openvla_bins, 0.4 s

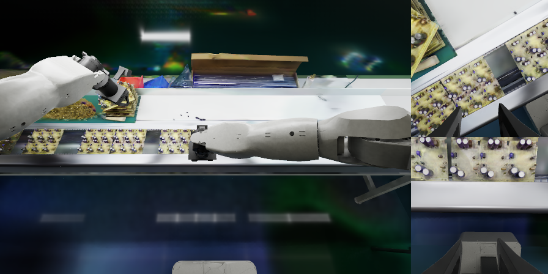R -13 77 832, -2 30 95, 100 0 2, 36. L -333 -142 819, 12 32 94, 87 42 -26, 37. Base. Head 0 58. Camera 861, 0 -54 -84

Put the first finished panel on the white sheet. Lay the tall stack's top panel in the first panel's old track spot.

128 128 128 128 128 128 105 128 128 128 128 128 128 105 143 124 128 128 128
